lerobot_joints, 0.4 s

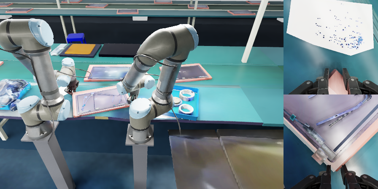R joints -53 -77 -156 -33 97 -28, 268 -232 19, 1 15 -99, 91 -42 -6, 23. L joints -87 -95 -147 -16 100 -63, 384 236 24, 24 20 -95, 90 -42 14, 31. Camera -780 -355 881, 80 4 -59, 5 -100 0
{"right_j1.pos": -53.0, "right_j2.pos": -77.3, "right_j3.pos": -156.3, "right_j4.pos": -32.7, "right_j5.pos": 96.5, "right_j6.pos": -28.0, "right_grip.pos": 26, "left_j1.pos": -87.4, "left_j2.pos": -94.8, "left_j3.pos": -146.6, "left_j4.pos": -15.7, "left_j5.pos": 100.0, "left_j6.pos": -62.7, "left_grip.pos": 35}

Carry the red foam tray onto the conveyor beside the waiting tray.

{"right_j1.pos": -52.1, "right_j2.pos": -68.7, "right_j3.pos": -150.3, "right_j4.pos": -47.0, "right_j5.pos": 96.5, "right_j6.pos": -27.1, "right_grip.pos": 0, "left_j1.pos": -85.7, "left_j2.pos": -86.0, "left_j3.pos": -142.6, "left_j4.pos": -28.2, "left_j5.pos": 99.6, "left_j6.pos": -61.0, "left_grip.pos": 0}
